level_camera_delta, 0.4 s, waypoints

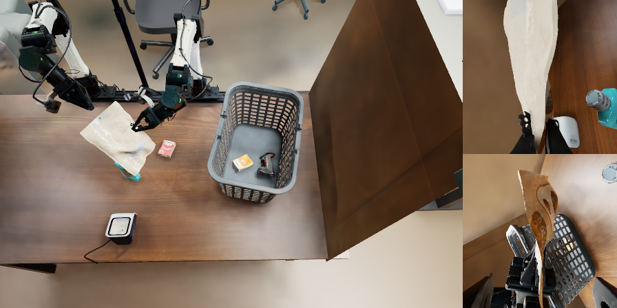R -465 807 587, 67 51 -54, -22 83 51, 74. L -318 872 540, -85 30 -43, -4 78 62, 9. Camera 1192, 1 89 45, 100 -1 0

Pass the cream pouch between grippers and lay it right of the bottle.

R522512488501502502488 L500500500500500500491
